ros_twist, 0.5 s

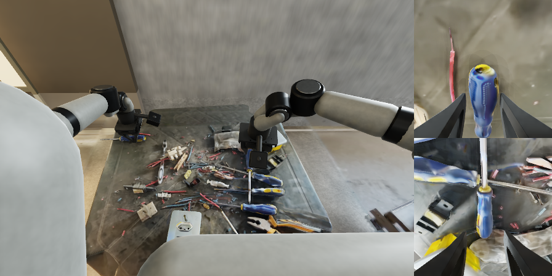R 465 -81 82, 10 -2 -100, 17 99 0, 37. L 593 325 23, 5 1 -100, -100 2 -5, 35. Base. Camera 63 61 563, 69 0 -72, -1 -100 -1

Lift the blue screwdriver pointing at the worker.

right_twist: {linear: {x: 0.005, y: 0.001, z: -0.085}, angular: {x: 0.00, y: 0.00, z: -0.02}}
right_gripper: {position: 0.037}
left_twist: {linear: {x: 0.008, y: 0.003, z: 0.135}, angular: {x: 0.00, y: -0.02, z: 0.00}}
left_gripper: {position: 0.035}
cmd_vel: {linear: {x: 0.000, y: 0.000}, angular: {z: 0.000}}
